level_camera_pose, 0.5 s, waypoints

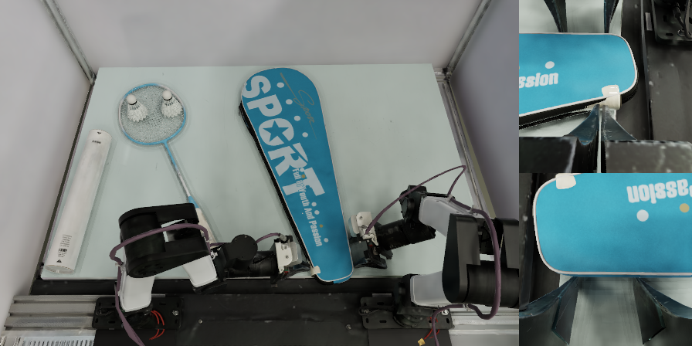R 208 929 321, -80 59 -6, -7 0 100, 56. L 88 916 284, 97 23 10, 10 0 -99, 0. Camera 947, -2 86 51, 100 2 0
R552732330420559494493500600056 L522729321597523510510500401000

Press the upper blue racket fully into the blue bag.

R554732331423563494493501600057 L522730321597523511511499401000
